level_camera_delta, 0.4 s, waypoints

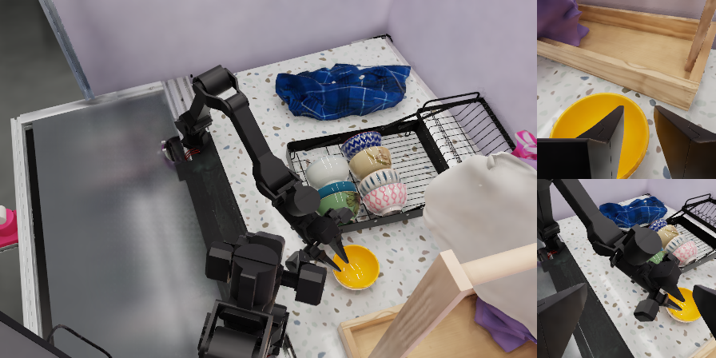R 11 708 335, 23 51 83, 97 -1 -26, 83. L 162 950 415, 66 48 -59, -69 7 -72, 23. Camera 1065, 0 83 56, 100 0 0

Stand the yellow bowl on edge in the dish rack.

R500500500500500500501 L519539471501502497501
